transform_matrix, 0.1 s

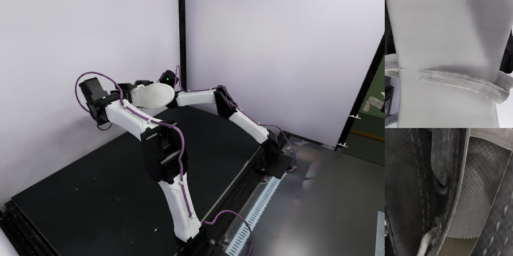R 473 72 358, -17 97 17, 19 -14 97, 67. L 434 100 370, 19 -96 -19, 24 -14 96, 87. Camera -208 594 740, 51 -67 -54, -80 -60 -1
right matrix: -0.967 0.190 -0.169 0.473 -0.197 -0.142 0.970 0.072 0.160 0.972 0.174 0.358; gripper: 0.067
left matrix: 0.952 0.242 0.189 0.434 0.228 -0.142 -0.963 0.100 -0.207 0.960 -0.190 0.370; gripper: 0.087

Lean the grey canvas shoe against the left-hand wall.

right matrix: -0.967 0.190 -0.169 0.473 -0.197 -0.141 0.970 0.071 0.160 0.972 0.174 0.358; gripper: 0.026
left matrix: 0.949 0.249 0.194 0.439 0.233 -0.136 -0.963 0.083 -0.214 0.959 -0.187 0.365
